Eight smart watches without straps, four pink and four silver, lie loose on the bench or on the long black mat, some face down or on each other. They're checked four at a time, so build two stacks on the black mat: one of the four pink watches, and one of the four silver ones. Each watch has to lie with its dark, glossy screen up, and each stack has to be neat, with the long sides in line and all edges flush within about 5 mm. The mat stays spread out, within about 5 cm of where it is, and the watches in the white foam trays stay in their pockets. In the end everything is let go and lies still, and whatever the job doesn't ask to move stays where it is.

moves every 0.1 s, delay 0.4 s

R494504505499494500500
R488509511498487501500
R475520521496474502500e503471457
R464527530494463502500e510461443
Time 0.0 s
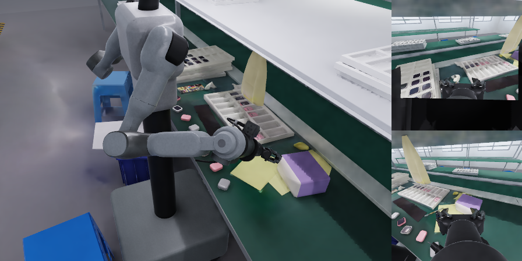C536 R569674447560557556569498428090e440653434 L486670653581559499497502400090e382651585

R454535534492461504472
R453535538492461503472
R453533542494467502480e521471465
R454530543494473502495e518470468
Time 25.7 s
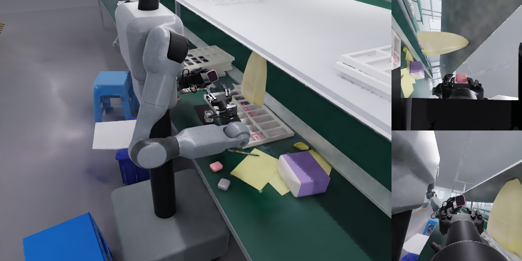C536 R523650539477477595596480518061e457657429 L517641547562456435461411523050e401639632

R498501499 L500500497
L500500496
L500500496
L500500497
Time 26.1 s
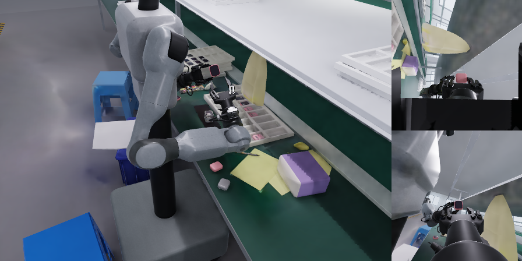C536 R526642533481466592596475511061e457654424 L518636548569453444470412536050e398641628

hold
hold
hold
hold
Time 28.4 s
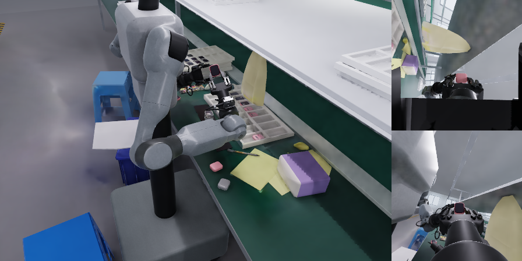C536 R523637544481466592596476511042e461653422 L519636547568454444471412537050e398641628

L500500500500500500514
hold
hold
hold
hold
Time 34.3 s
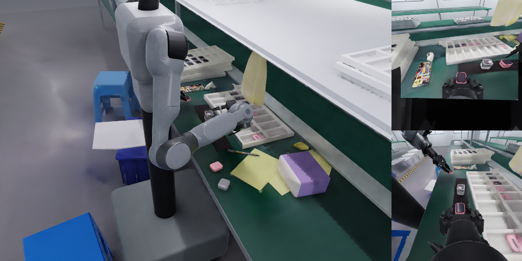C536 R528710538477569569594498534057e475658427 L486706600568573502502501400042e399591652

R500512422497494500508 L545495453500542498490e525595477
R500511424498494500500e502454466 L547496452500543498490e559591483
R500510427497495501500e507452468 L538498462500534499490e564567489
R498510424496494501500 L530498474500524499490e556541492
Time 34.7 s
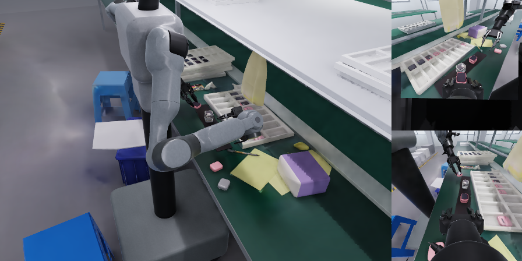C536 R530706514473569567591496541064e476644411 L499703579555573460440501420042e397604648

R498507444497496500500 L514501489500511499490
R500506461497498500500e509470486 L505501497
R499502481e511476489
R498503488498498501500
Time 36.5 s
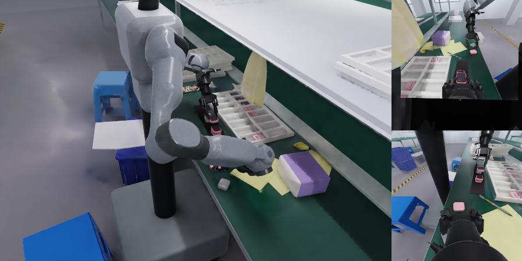C536 R526718478465570562585497552069e482619394 L519706550525572435406503467042e423646635

R499500500500500500460 L501503498e500505494
R498500501500500500467 Le499504495
R499499501501500500476
R499487502501500500476 L501499501
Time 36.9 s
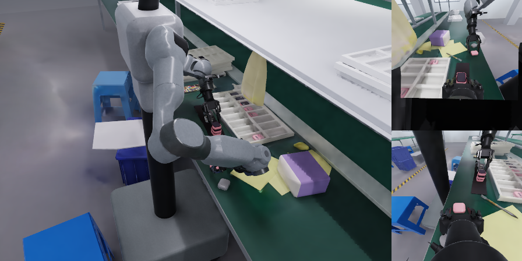C536 R525721481465571562586497551063e483618394 L522710543525572435406502467042e427651630

R499474502501500501476
R498465515506501501490e501480493 L501499500500500500517
R496464526510503502490e497487495 L500500500500500500517
R493461538515505503490 L500497502500500500514
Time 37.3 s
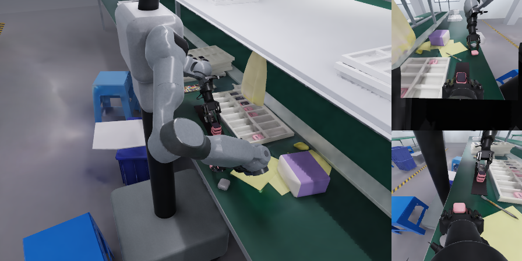C536 R525720481465570562586497551050e483617394 L522710543524572435406502467042e427651629

R494457548520506503490 L499495504
R495454552522506504490 L491478509496499503500
R498452552522506503490 L484461514491498506500
R500449550522506502490 L480455501479496513500
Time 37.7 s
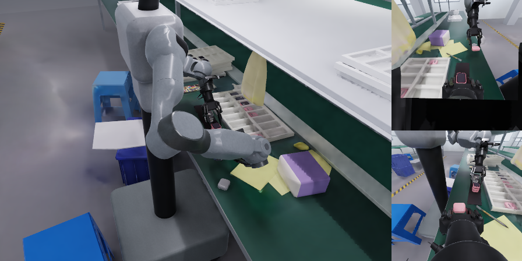C536 R524706489466562571588493548050e482613392 L522710543524572435406502467056e427651629

R499447549523505503490 L475455484468494519500
R500445547523505503490 L477455482463491523505
R501444545523505502490 L481452483461489524505
R501441543524504502490e481542527 L487451490461487524500
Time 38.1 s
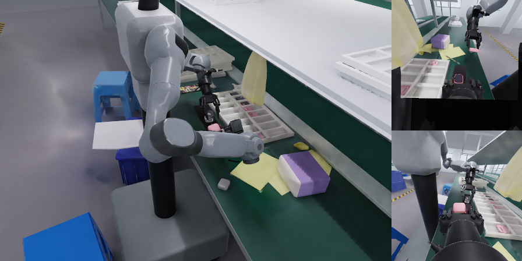C536 R523687509471536589592485537050e477619394 L517698545520565427407490466058e423648632

R501440541525504502490e478549534 L490450496461487524500
R503439538525504502490 L496451505461486523500
R502440534524503502490 L499452510461484523500
R502457524517502501490e485534535 L502457519462483524500e456489475
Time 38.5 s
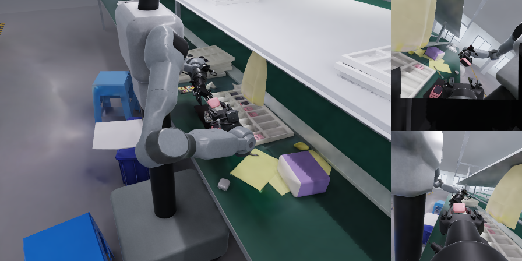C536 R522665527476504597595479525050e473629400 L509675538517521404422443474062e412650625

R501472515510502501490e483528532 L502459524462482523500e456482478
R503485507506502500490 L501471524469484519500
R501494502 L500478521473486515500
R502499500 L500487513485492508500e484486500
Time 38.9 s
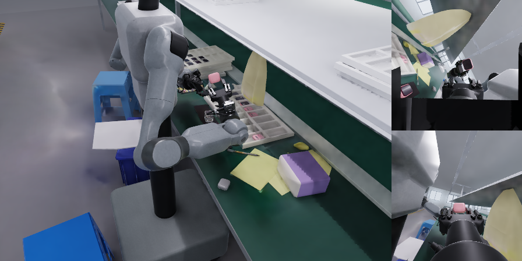C536 R522643541480473594596476514050e467645412 L509654543540473412451413505062e396652611

L498495503495497503500e498488520
Re495504506 L498499499
Re495504506 L499499497
R502499501
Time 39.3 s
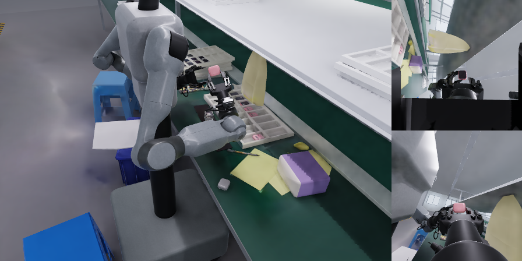C536 R523638544481466592596476511050e463651419 L510643553567454442469412535062e381646602

hold
hold
hold
hold
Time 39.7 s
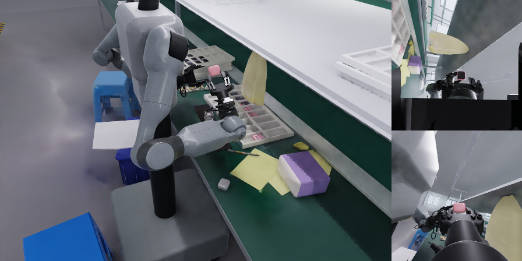C536 R523638544481466592596476510050e462652420 L510642554568453444470412537062e381643606

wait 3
L504497497
L508494493
L515488487e515506512
L521484483e520510515
L515487485
L509490491
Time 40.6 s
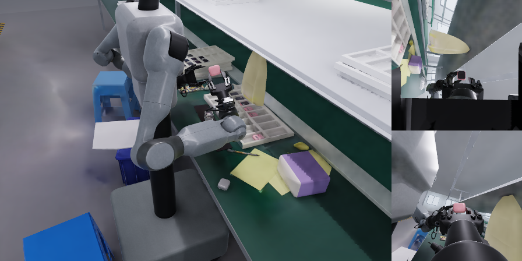C536 R523638544481466592596476510050e462652420 L511641553568454443471412536062e382644607

L505496496e507502507
L502498499e505499508
L499500499500501500463
L500500500499500500463
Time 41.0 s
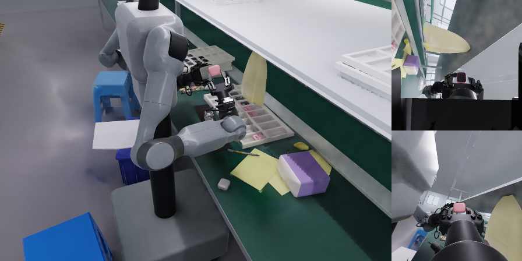C536 R523638544481466592596476510050e462652420 L517637547568454443471412537062e387647610

L500500500500500500474
L500500500500500500484
L500500500500500500484
L500500500500500500484
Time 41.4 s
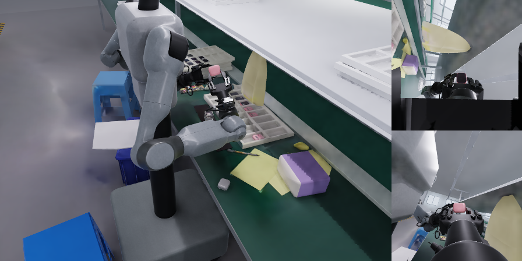C536 R523638544481466592596476510050e462652420 L518636547568454444471412537046e389647611

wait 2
R500500500500500500517
R500500500500500500517
R500500500500500500514
R500500500500500500505
hold
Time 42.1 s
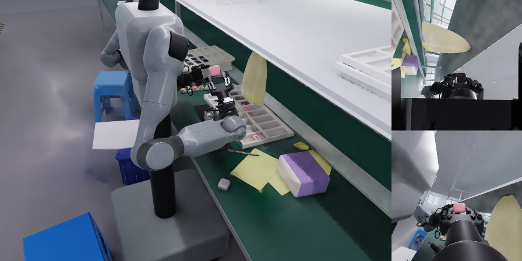C536 R523638544481466592596476510051e462652420 L518636547568454444471412537042e389647611

hold
hold
R500500499
R500501498
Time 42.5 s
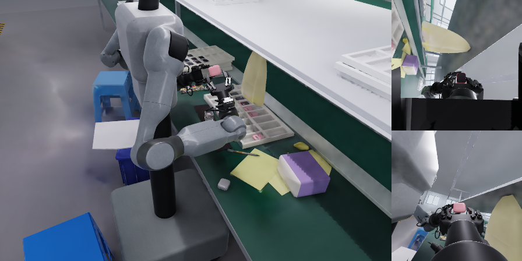C536 R523638544481466592596476510065e462651420 L518636547568454444471412537042e389647612

R505510480498501501500
R509519462497502501500 Le506496514
R511537455490505503500 L498503498505501496490e512496520
R511547456484507505500 L496507495511503492490
R508552453481508506500 L495518493522505483490
R507554451480509506500 L492527490532507476490
R506554449480509506500 L494538495537508474490
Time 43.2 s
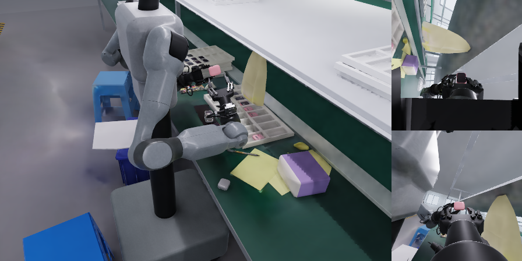C536 R525642534484469594597476509066e460647416 L518636546567453443470412536042e390646614

R505552447480509506500 L492543496538509473490
R503550446480509506500 L495550502539510475490
R501548445480508506500 L496553505540511477490
R500546443480508506500e487469489 L500556514541511478490e522490521
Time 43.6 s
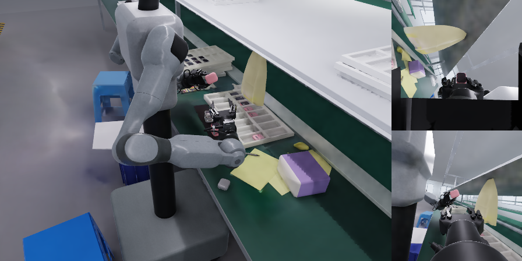C536 R529662515497492600599484502066e452634407 L514645541549463421447415507042e399647622

R500544441480508506500e489471491 L501557520541511480490e519490518
R497542440480507506500 L506554528541510482490
R497540439481507506500 L508552533541510484490
R497538438481507505500 L507542533536508489490
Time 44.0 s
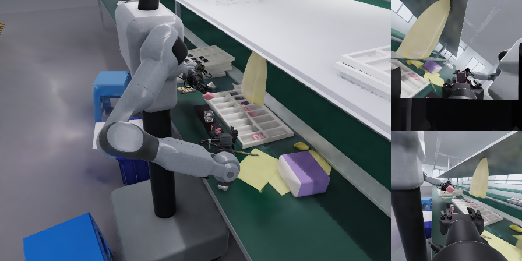C536 R531682493508521597599491493066e444623403 L511668541528505404419447474042e410643633

R496536437480507505500 L506533531531505492490
R495530441482506505500 L504519519518503495490
R494525445484505504500 L499506506507503498490e502500501
R496517463489503503500 L498503502503502499490
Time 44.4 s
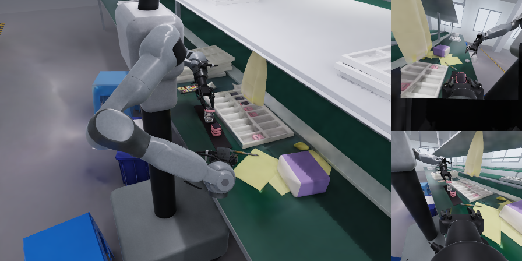C536 R530698469515548587599496485066e440613400 L514693554522556420407488466042e417639639

R497509480495502502500 L499498498
R499504492e497502502 L498499498
R499502496e497502502 L498499499
L498499498
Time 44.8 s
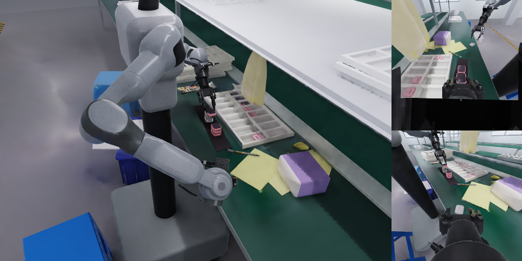C536 R529709447518568571598497478066e438607400 L516700561524573435405502468042e420637642

L498499499
hold
hold
hold
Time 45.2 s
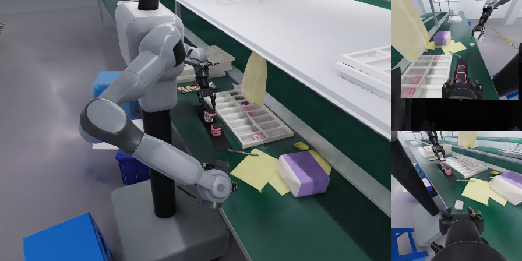C536 R528711443518570569597497477066e438607400 L516700561524573435405502468042e420637642

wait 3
R501504503 L502501493
R502508508 L505502487
R504516517 L510503472
R505522524 L514505463
R505518522 L513506462
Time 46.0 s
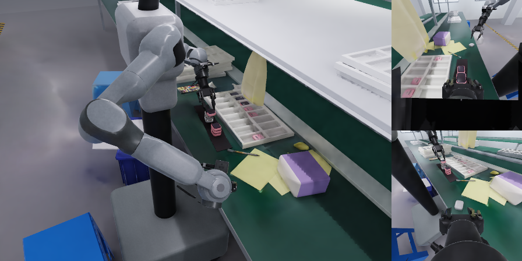C536 R528711443518570569597497477066e438608400 L516700561524572435405502468042e420638641

R504513517 L511508470
R503507509 L507509484
R501502504 L503509493
R501500500499500500460 L503508500
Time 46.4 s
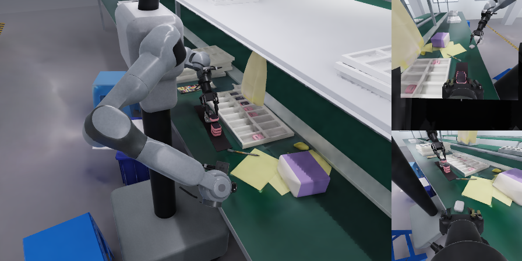C536 R530718449518570569597497477066e439612400 L520702549523572435405503469042e426644637

R501500500499500500460 L501504499
R500499502500499500470 L501502500
R500500501500500500481
R500487501501500500481
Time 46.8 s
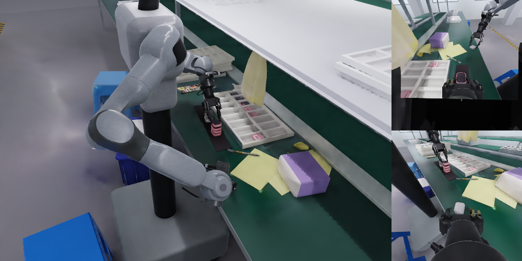C536 R530721452518570569597497477060e441614401 L522705543523572435405502469042e430648633

R499474503501500500481
R500469517505498498490 L500501499500499500517
R499468531509497498490 L500501500500499500517
R499467546514496497490 L499498502500500501514
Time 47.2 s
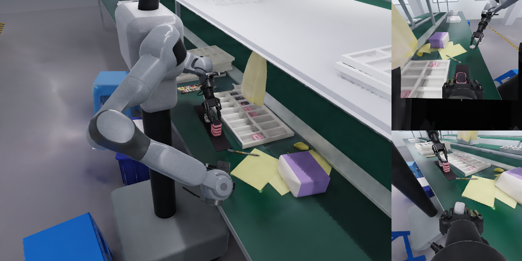C536 R531720453518570569597497477045e441614401 L522705543523572435405502469042e430649633

R500466557518495496490e497519509 L499495504
R500465561519495496490e499525511 L493477510495499503500
R502461561519495495490 L485461515491498506500
R500459559519494495490 L480457503480495512500e477494501
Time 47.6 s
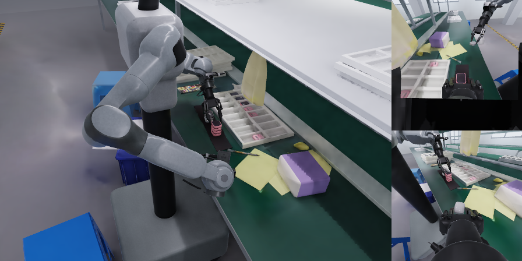C536 R531708462517563576598497480045e439612401 L522706543523572435405502468056e429648633

R499458558519493495490 L475457484468494519500e475505489
R498456557519493495490 L477458481463491524517
R497453556519493495490 L483455485462489525517
R495451554519492495490 L487453491461488524511
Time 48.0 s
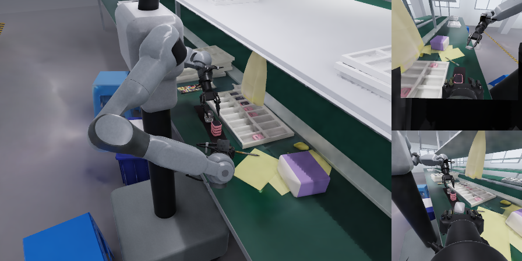C536 R531693486514540591599496487045e440620404 L517694545519565427406490467058e425646635

R494450553519492494490 L491453497461487524500
R493449551519492494490 L497454506461485525500e463499480
R492447550520491494490 L500456512461484525500e460493482
R491446548520491494490 L501464520463482524500
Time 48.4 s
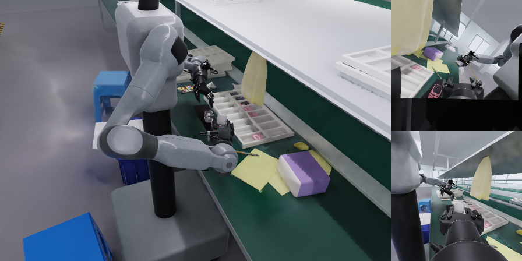C536 R530676508506513599600492495045e445629407 L509673538515521403421443476073e414648629

R490445547519491494490 L503465525463481523500
R491453537516492495490e525528520 L502473525468483520500e460483480
R492462527513493495490e521522519 L501481524474485516500e469479493
R496480515507496497490 L498491513486492510500
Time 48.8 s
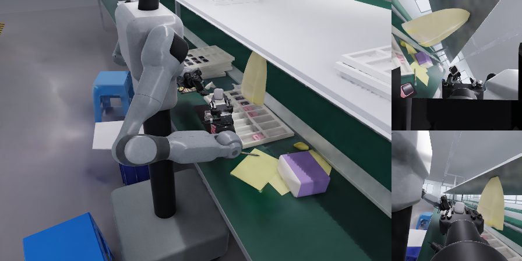C536 R526656529494486599599484504045e452641412 L509652542538472412451413506074e399648619

R500491506503499499490 L497496503494498504500
R501497501 L500498502e502495511
Le503495512
hold
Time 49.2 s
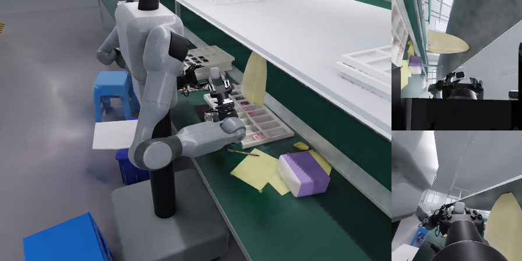C536 R523640543482468593597476511045e461651419 L510643553566454441469412535074e384643611

hold
hold
hold
hold
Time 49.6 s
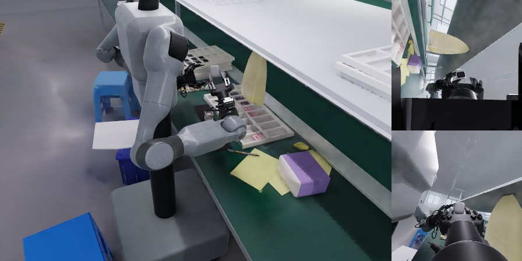C536 R523638544481467593596476511045e462652421 L510642554568453444470412538074e383641613

L504497497
L508494493
L516488486e512507505
L521484482e517511505
L515486485
L510489490
L505495495
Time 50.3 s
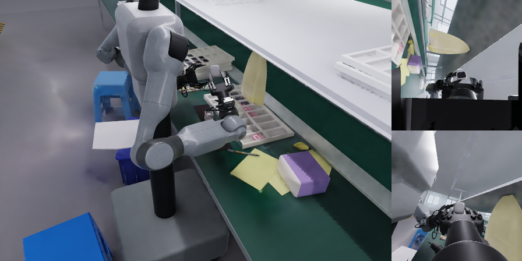C536 R523638544481467592596476511045e462652421 L513641552568454444471412537074e385643613

L502497498e503499505
L501499499501499500460e502498505
L500499499501500500460
L499499499500500500463
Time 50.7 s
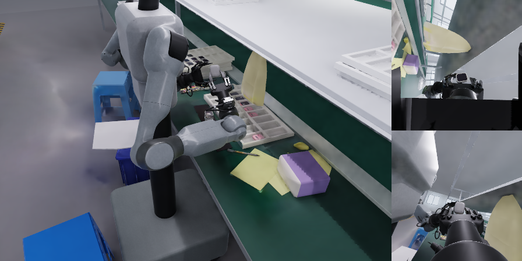C536 R523638544481467592596476511045e462652421 L518637547568453443471412537074e389646613

L499500499500500500474
L499500499500500500474
L500500499500500500474
hold
